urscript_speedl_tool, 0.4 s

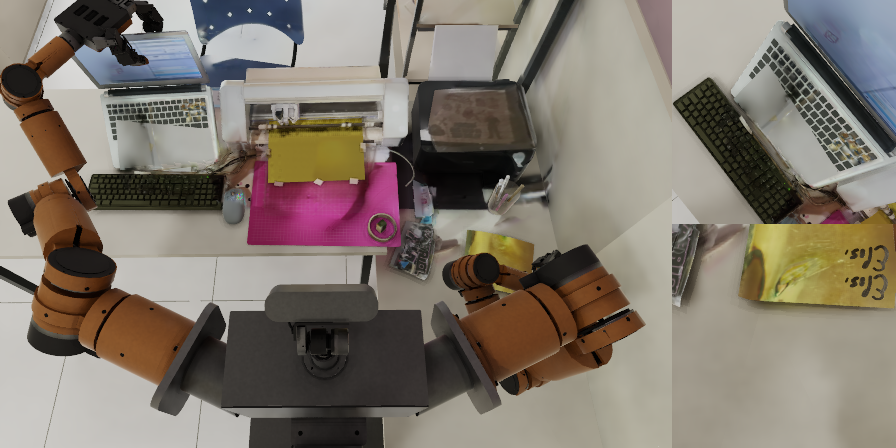R 575 1268 396, -16 94 30, -61 -33 72, 78, tips -96 -69 153, -123 -149 155, -99 -168 151, -37 -90 43, -19 -109 34. L -513 911 944, 21 98 0, -8 1 100, 80, tips -96 68 154, -130 154 142, -99 170 151, -37 90 43, -18 109 35. Camera 1391, -1 90 43, 100 1 0

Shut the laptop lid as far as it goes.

speedl(in_tool([0.000, 0.000, 0.000, 0.00, 0.00, 0.00]), a=5) # right
rq_move(124) # right
set_thumb([0.000, 0.000, 0.000]) # right
set_index([0.000, 0.000, 0.000]) # right
set_middle([0.000, 0.000, 0.000]) # right
set_ring([0.000, 0.000, 0.000]) # right
set_little([0.000, 0.000, 0.000]) # right
speedl(in_tool([0.035, -0.209, 0.050, 0.23, 0.07, 0.43]), a=5) # left
rq_move(122) # left
set_thumb([0.000, 0.000, 0.000]) # left
set_index([0.005, -0.002, 0.012]) # left
set_middle([0.000, 0.000, 0.000]) # left
set_ring([0.000, 0.000, 0.000]) # left
set_little([0.000, 0.000, 0.000]) # left
